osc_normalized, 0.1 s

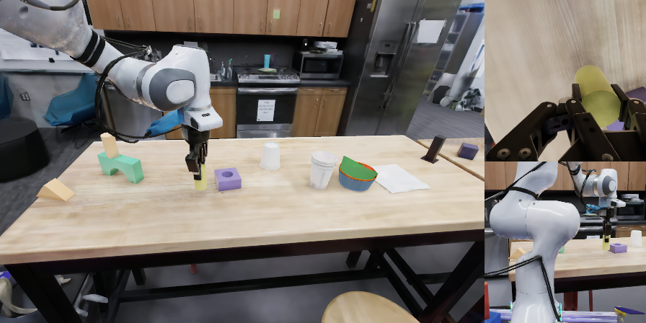R 519 -289 81, 0 0 -100, 100 -2 0, 37. Camera -56 -470 470, 86 8 -51, 11 -99 3

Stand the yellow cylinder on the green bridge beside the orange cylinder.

[0.026, 0.131, 0.048, 0.000, 0.001, -0.031, 0.99]
